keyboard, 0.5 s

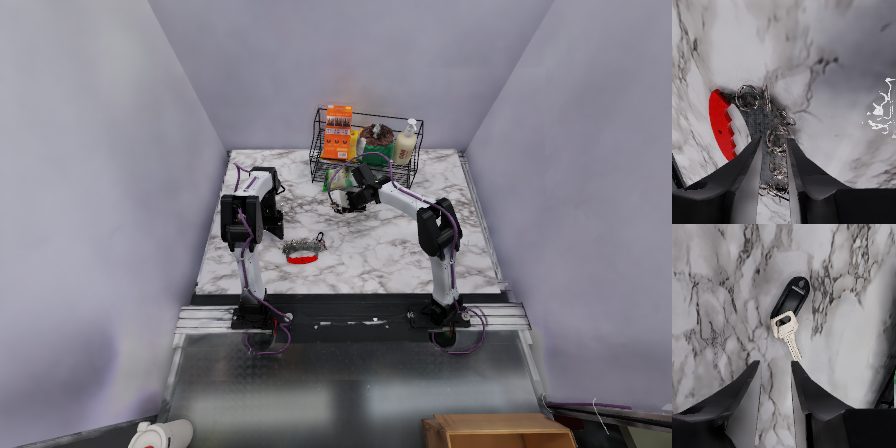R 59 897 573, -56 82 14, -20 -29 94, 21. L -209 903 456, -7 89 -45, -14 44 89, 17. Camera 956, 1 87 49, 100 -1 0

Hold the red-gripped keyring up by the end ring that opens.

R> a3 f4 w1 x1 L> f3 s2 x1
